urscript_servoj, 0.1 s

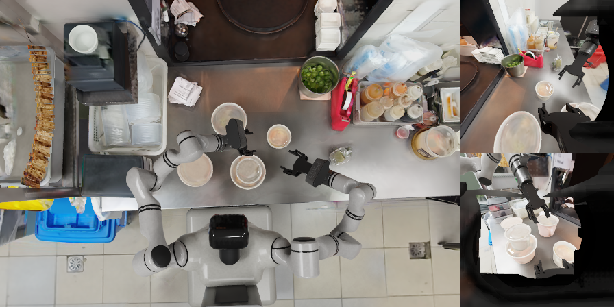R joints 0 95 -56 -104 -92 -101 124, 302 -240 122, 40 63 -66, 85 -53 1, 62. L joints -71 -98 97 79 104 84 -157, 371 -94 183, 9 -63 -77, -99 -14 0, 62. Camera 201 -3 1537, 10 -1 -100, -4 -100 1
servoj([0.0046, 1.6502, -0.9813, -1.8164, -1.6119, -1.7631, 2.1618]) # right
rq_move(0) # right
servoj([-1.2346, -1.7185, 1.6988, 1.3740, 1.8188, 1.4636, -2.7372]) # left
rq_move(0) # left

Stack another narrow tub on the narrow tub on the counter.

servoj([0.0344, 1.6201, -0.9875, -1.8556, -1.5716, -1.7992, 2.1963]) # right
servoj([-1.1866, -1.6720, 1.6665, 1.4684, 1.7758, 1.5069, -2.7620]) # left
